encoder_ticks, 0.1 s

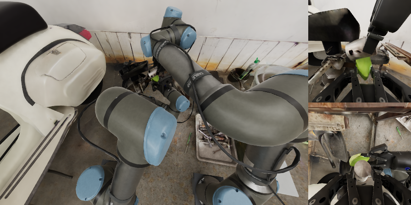R joints -56 -121 -63 -84 108 96, 628 76 452, -14 25 -96, -88 -47 1, 54. L joints -116 -129 -110 25 148 328, 618 78 375, 78 56 -26, 59 -81 4, 42. Camera 101 -3 953, 49 11 -86, 13 -99 -5
1410,667,1336,1095,3274,3140,54,723,583,799,2330,3737,5783,42

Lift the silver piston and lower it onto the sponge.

1392,665,1324,1113,3319,3123,15,723,583,799,2330,3737,5783,2
